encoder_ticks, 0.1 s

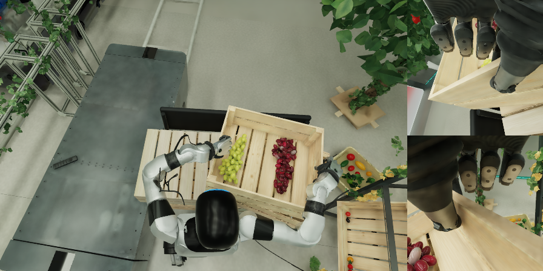R joints -118 -121 108 9 14 31 25, 243 -469 543, 46 18 -87, -56 82 -12, 24, tips 9 -75 137, 9 -114 140, 14 -82 88, 27 -83 81, 44 -87 80. L joints -83 32 -51 2 56 -32 -31, 341 -57 547, 55 15 -82, 12 -99 -10, 12, tips 10 84 134, 7 110 135, 12 85 87, 24 86 79, 40 92 76. Camera -87 26 1422, 48 -2 -88, -2 -100 1
711,677,3277,2150,2209,2401,2334,24,9,-75,137,9,-114,140,14,-82,88,27,-83,81,44,-87,80,1107,2417,1467,2075,2680,1685,1696,12,10,84,134,7,110,135,12,85,87,24,86,79,40,92,76

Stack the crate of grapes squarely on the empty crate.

700,672,3259,2210,2199,2331,2335,0,9,-75,137,9,-115,140,14,-82,88,27,-83,81,44,-87,80,1071,2380,1468,2115,2705,1705,1700,0,9,83,134,7,110,136,12,85,87,24,86,79,40,92,76
